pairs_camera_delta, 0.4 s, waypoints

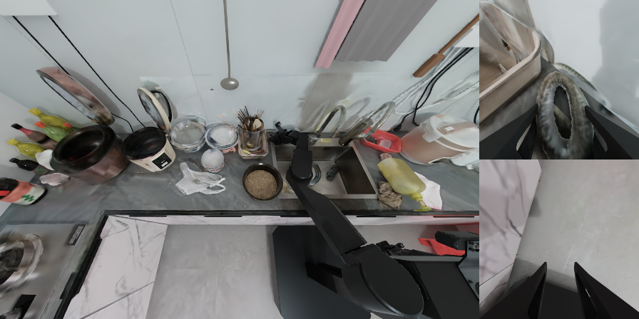R 1112 694 1059, 32 36 87, 34 82 -47, 43. L 234 -159 943, -51 -15 85, 73 -59 33, 60. Base. Camera 756, -1 -50 -87

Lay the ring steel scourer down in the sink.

R: position x=+0 y=+0 z=+0 rotation rx=+0.0 ry=+0.1 rz=+0.0 grip=+1 | L: position x=+4 y=+1 z=-3 rotation rx=+0.0 ry=+0.0 rz=+0.1 grip=-16
